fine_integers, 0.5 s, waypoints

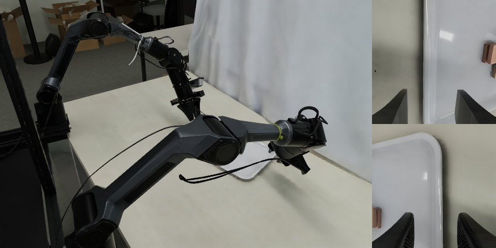R 553 -223 74, 22 59 -78, 30 -80 -53, 29. L 437 78 75, 16 -51 -84, 29 -79 53, 29. Camera -21 -738 656, 39 74 -55, 89 -46 0
55258,-22307,7447,-24847,-2938,-4022,2922,43732,7818,7526,25415,4425,918,2870

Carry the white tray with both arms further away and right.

55272,-22362,7682,-24844,-2919,-4020,3027,43670,7883,7594,25426,4437,924,2988
